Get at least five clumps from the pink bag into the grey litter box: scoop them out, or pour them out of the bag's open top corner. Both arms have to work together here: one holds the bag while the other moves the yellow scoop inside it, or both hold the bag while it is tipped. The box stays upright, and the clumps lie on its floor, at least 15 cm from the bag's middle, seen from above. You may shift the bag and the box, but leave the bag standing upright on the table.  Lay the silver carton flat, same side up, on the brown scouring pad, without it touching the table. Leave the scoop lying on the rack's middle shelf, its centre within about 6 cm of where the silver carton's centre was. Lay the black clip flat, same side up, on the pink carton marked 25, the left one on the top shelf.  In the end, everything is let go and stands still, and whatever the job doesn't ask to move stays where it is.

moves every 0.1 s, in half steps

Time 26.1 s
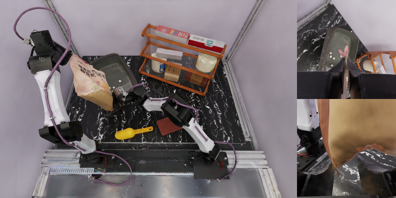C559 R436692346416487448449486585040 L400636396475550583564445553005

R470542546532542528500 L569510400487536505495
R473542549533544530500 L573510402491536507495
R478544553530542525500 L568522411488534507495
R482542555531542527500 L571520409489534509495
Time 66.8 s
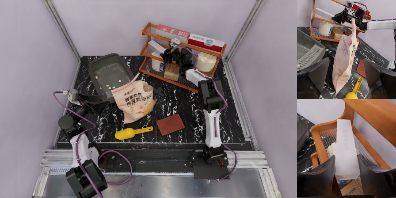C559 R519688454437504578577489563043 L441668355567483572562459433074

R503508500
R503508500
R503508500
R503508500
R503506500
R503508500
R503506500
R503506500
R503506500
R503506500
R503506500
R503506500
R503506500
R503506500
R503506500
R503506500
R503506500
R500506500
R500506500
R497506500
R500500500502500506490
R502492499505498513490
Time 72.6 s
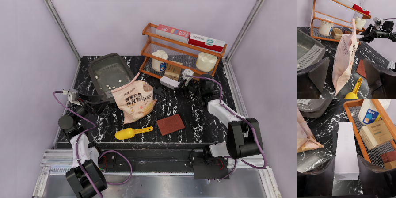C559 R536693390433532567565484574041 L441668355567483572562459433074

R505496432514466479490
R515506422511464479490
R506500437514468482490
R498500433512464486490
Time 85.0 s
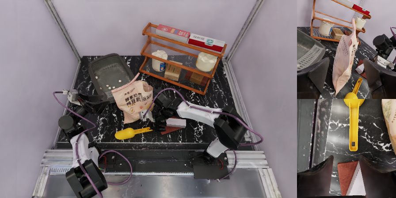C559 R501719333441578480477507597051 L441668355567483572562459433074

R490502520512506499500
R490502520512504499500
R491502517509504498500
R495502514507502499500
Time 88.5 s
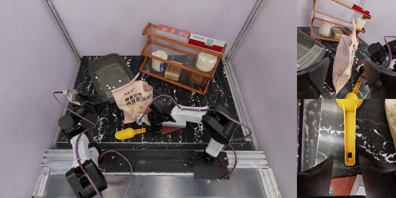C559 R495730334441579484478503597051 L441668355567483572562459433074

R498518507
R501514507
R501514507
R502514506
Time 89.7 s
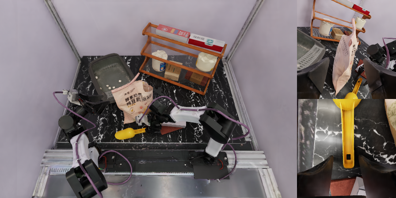C559 R495732335441579486479502598051 L441668355567483572562459433074

hold
R500500500500500500460
R499502498500500500460
R499504498500500500461
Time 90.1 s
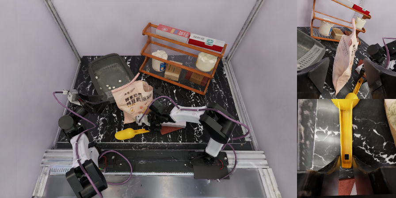C559 R495732335441579486479502598022 L441668355567483572562459433074

R499504498500500500480
R499504498500500500480
R499504498500500500480
R502488499
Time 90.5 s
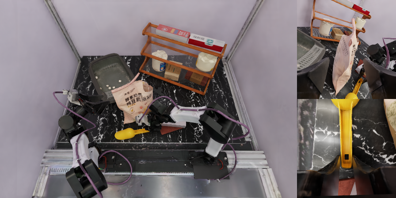C559 R495732335440579486480502598022 L441668355567483572562459433074

R506470498
R512442499
R517416499
R518386501
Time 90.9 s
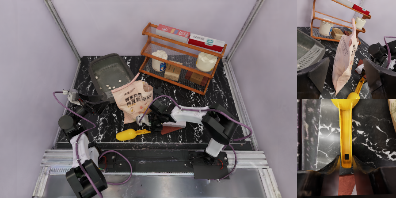C559 R497729334443580485480504598022 L441668355567483572562459433074

R513368507505500506490
R522356508505502513490
R534356504505504519490
R545348505507510528490
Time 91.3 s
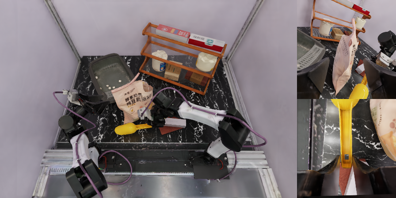C559 R499712336438578490483500599022 L441668355567483572562459433074

R548338506507512535490
R548330516509520541490
R547328521509524541490
R548338529506530541490
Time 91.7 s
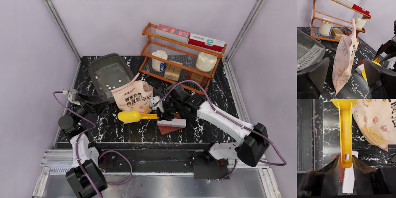C559 R507691340426567503497491600022 L441668355567483572562459433074

R547344534505534539490
R545358541502538534490
R544368547501542530490
R538382554497544525490
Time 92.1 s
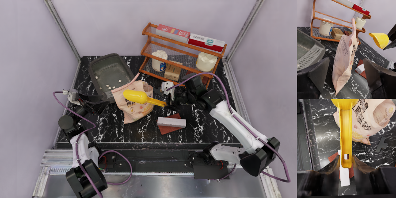C559 R514673349420555522519490598022 L441668355567483572562459433074

R537396560496546521490
R537414567492550516490
R538430577490552510490
R537456586485554504490
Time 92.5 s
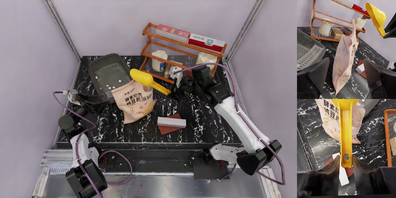C559 R518664357422551536539495592022 L441668355567483572562459433074

R536470591484556500490
R535486590484556492490
R535496590484556490490
R535508590486554485490
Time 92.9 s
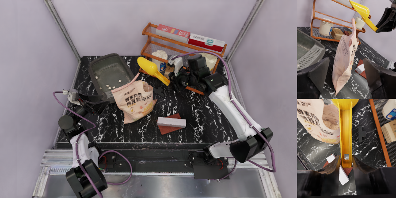C559 R521665372437560549562502578022 L441668355567483572562459433074

R536518588485554481490
R532508564492540486490
R531512562493538485490
R530514561495538484490
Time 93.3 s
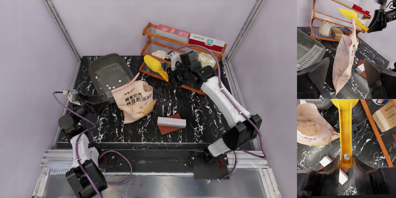C559 R524672381451569553575502567022 L441668355567483572562459433074

R523502556499532486490
R522510557498532484490
R520510545498528484490
R517504545502526486490
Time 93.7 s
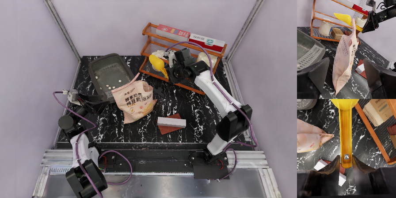C559 R526678389465576555583498555022 L441668355567483572562459433074

R515500542503522488490
R512490529504516492490
R511484524505514493490
R510480523508512494490
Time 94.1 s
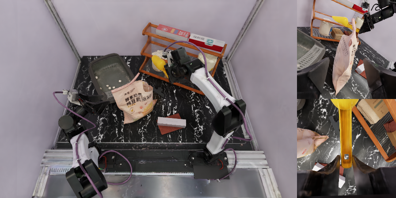C559 R528683393475580555587494548022 L441668355567483572562459433074

R509480521508512494490
R507484522505510493490
R507486522505510493490
R507486522505510493490
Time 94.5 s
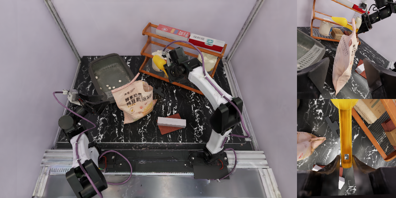C559 R528685395479581555589492545022 L441668355567483572562459433074

R508484519506510495490
R507478515508508497490
R505472513509506498490
R504470512509504498490
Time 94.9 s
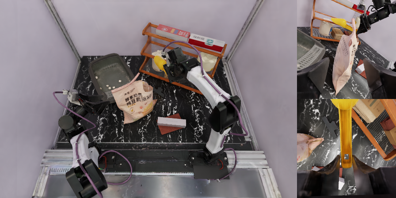C559 R528686396482582555590491544022 L441668355567483572562459433074

R503468510507504499490
R503470510507504499490
R505470509507504499490
R505476506507502499490
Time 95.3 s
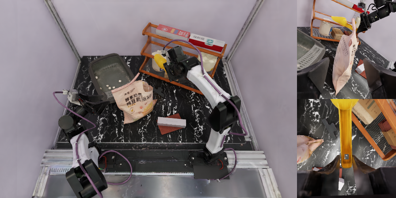C559 R528684397483581557590489542022 L441668355567483572562459433074

R502484503
R503492500
R502492499
R500492500
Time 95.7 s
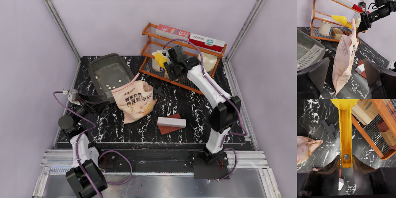C559 R529683398484580557590489542022 L441668355567483572562459433074

R500494500
R500494500
R500494500
R500496500
R500496500
R500496500
R500496500
R500496500
R500496500
R500496500
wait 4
R504498518
R507500535
R511504560
R520518581
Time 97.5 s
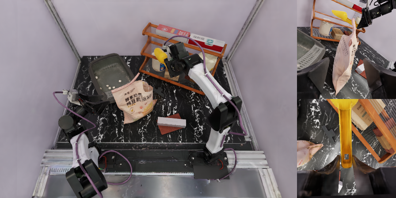C559 R529677402481576562590488542022 L441668355567483572562459433074

R525542590492502496490
R526558589486500495490
R524556583486498495490
R522548574488498497490
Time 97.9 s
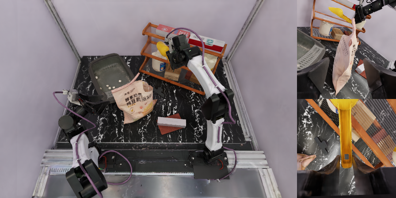C559 R532679417483576563591487540022 L441668355567483572562459433074

R518542552488498497490
R515548539488498497490
R512554531485498497490
R508554524485498497490
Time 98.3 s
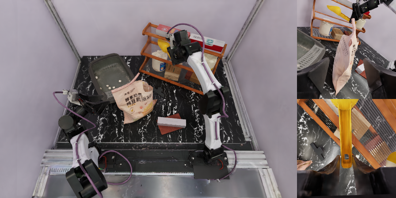C559 R534679424483575563591487540022 L441668355567483572562459433074

R509560521486500498490
R509568511485500497490
R508562507486500498490
R506566508488500497490
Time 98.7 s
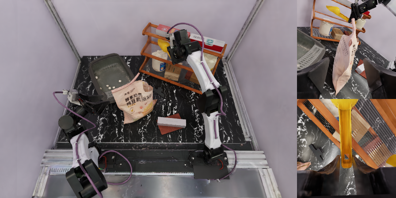C559 R534680425483576563590486540022 L441668355567483572562459433074

R505572509488500497490
R504572512489500499490
R503564513492500499490
R502556516
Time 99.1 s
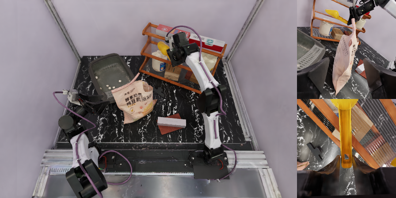C559 R534686425484578560590487541022 L441668355567483572562459433074

R504548515
R504540512
R503536510
R505536509
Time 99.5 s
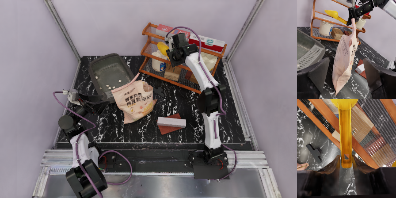C559 R534687426484578561590486541022 L441668355567483572562459433074

R505538506493500501490
R505538506493500501490
R505536506493500501490
R504530505
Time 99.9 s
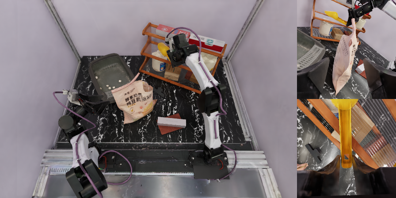C559 R535689427484578560590487541022 L441668355567483572562459433074

R501524504
R498518501
R497510500
hold
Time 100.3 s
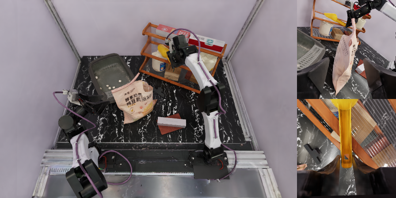C559 R535692427484580558590488542022 L441668355567483572562459433074

hold
R500496500
R500496500
R499496498
R500496500
R500496500
R500496500
R500496500
R500496500
R500496500
R499496498
R500496500
R500496500
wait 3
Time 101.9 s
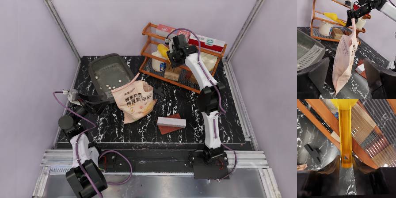C559 R535692427483579559590488542022 L441668355567483572562459433074

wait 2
R500500497500500500520
R499500498500500500520
R499498498500500500519
hold
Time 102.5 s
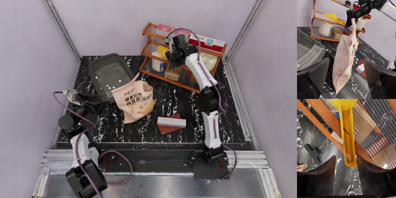C559 R535692427484579559590488542040 L441668355567483572562459433074

hold
hold
R500484497
R502472496
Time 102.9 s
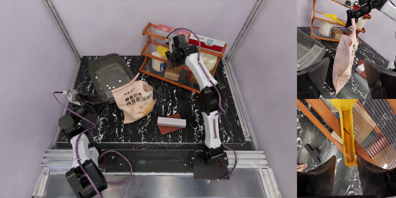C559 R535691427484579558590488542040 L441668355567483572562459433074

R502462493
R506470488
R516492462493500498500
R526508442490500497500
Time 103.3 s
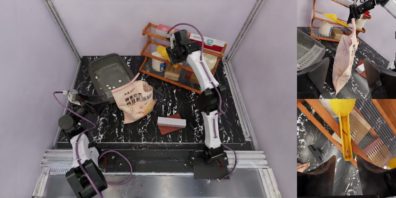C559 R535685426483578560590488541040 L441668355567483572562459433074

R536510419490500497508
R539476414502500503508
R516472436518496519506
R495496455526492533500
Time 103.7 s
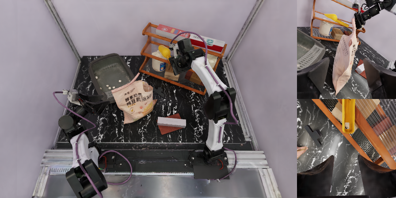C559 R540689411483582554590491543048 L441668355567483572562459433074

R485510484523492533500
R468536497526486536500
R456540509530484542500
R450548498537478547500
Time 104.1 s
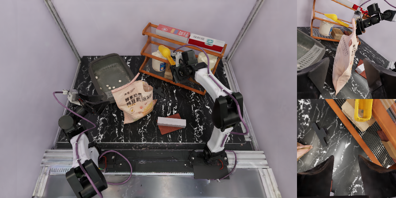C559 R538698406470577556588499548048 L441668355567483572562459433074

R448534498542476551500
R444516506552474551500
R442506507557472550500
R443504502558470548500
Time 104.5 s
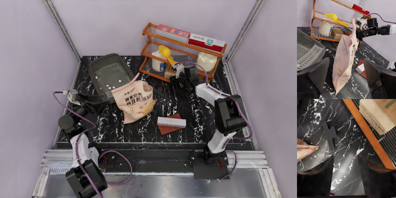C559 R533712401451564559582510557048 L441668355567483572562459433074

R446502496559470546500
R460480504550478535500
R466484499546478530500
R471494495540480525500
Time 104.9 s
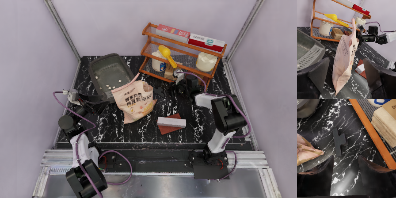C559 R526715400434540564572509569048 L441668355567483572562459433074

R476512483534482521500
R483520478526484517500
R486510483524486514500
R489498486523488513500
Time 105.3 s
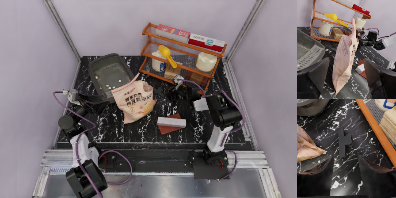C559 R524719397427529562566506575048 L441668355567483572562459433074

R492500486519490511500
R495508484513492507500
R496512482511492507500
R497516480509492505500
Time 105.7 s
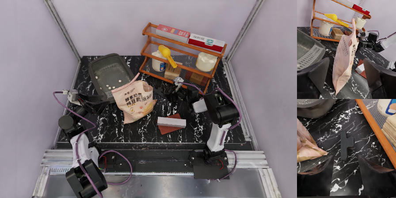C559 R522720396424523561563502577048 L441668355567483572562459433074

R500516480509494505500
R501512482505496503500
R502506486504496502500
R501502489
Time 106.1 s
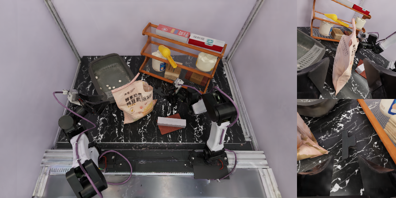C559 R522721395423520561562501578048 L441668355567483572562459433074

R503504488
R503504488
R504506489
R502506493
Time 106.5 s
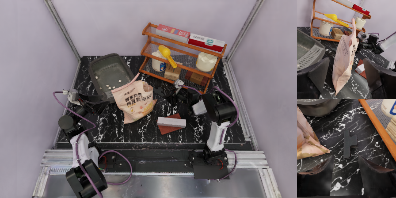C559 R522721394422519560561501579048 L441668355567483572562459433074

R503504498
hold
R503504500
R502504499
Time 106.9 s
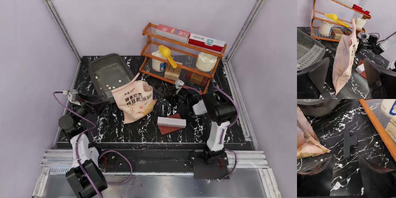C559 R522721394422519560561501579048 L441668355567483572562459433074

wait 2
R489514506
R481524512498502501500
R472532519
R468522527
R464500536508504504500
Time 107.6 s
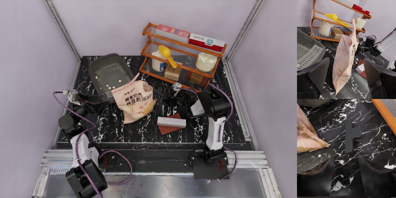C559 R520730394422523558560504580048 L441668355567483572562459433074

R473482534511504504500
R481482530511506504500
R484488525508506504500
R481494525507504505500
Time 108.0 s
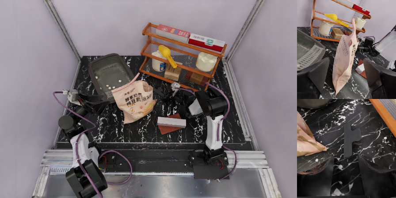C559 R519731396423522559561502579048 L441668355567483572562459433074

R480494523505504503500
R483498521504504505500
R487504515
R488506514
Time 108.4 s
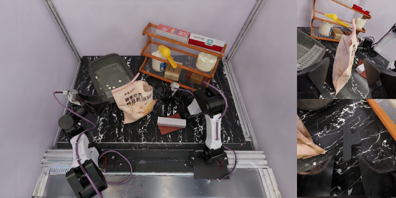C559 R518731397422519560561500579048 L441668355567483572562459433074

R489506511
R490506510
R492506509
R492506509
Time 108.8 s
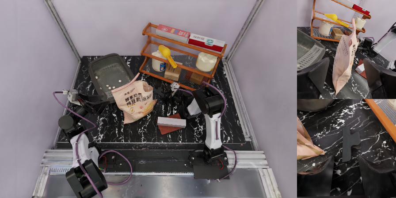C559 R517731397422518560561500579048 L441668355567483572562459433074

R492506509
R492506509
R492506506
R495506504
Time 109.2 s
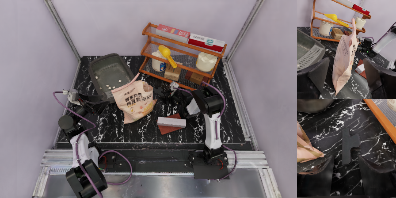C559 R516731399423517561562500578048 L441668355567483572562459433074

R497506500
R502506499
R500508497
R502508496
R502506496
R502506496
R502506496
R502506496
R500506497
R500506497
R500506497
R500506497
R500506497
R500506497
R500506497
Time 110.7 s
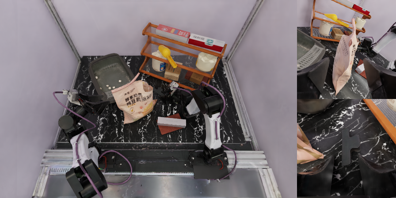C559 R516731399423517562563501578048 L441668355567483572562459433074

R500506497498500497460
R502504499499500498460
R499504496499498498464
R499502493497498500481
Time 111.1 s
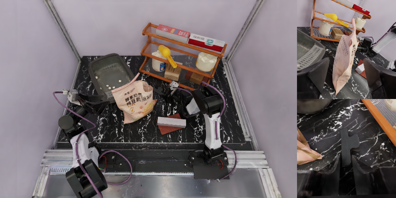C559 R516731400424518563564500577021 L441668355567483572562459433074

R499504493497498500481
R499502493499498498481
R501488492
R503472490
R507446489
R509426488
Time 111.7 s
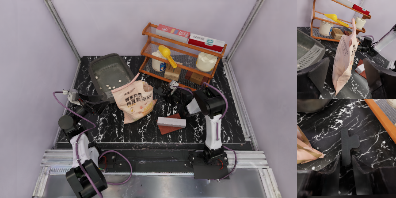C559 R517730398425523562564503577021 L441668355567483572562459433074

R509394498505498503490
R504364515512500506490
R505332532517502509490
R504354538520502510490
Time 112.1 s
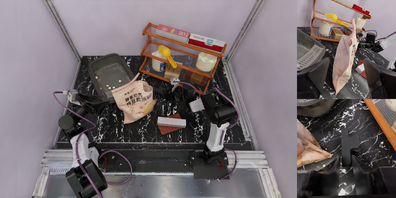C559 R518720397425528560564508576021 L441668355567483572562459433074

R505340549524504512490
R512334551523508510490
R509360541520506510490
R514328547525508509490
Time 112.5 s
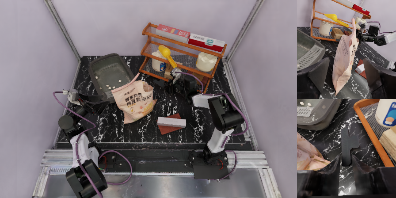C559 R518707401426527562566509575021 L441668355567483572562459433074

R514360537526508507490
R522346544523512507490
R531326549525516506490
R527342545525514506490
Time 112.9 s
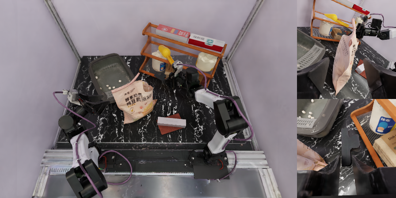C559 R520698404428529563568511573021 L441668355567483572562459433074

R521362537531510507490
R529360533528512506490
R536346540525518503490
R533344543527516505490
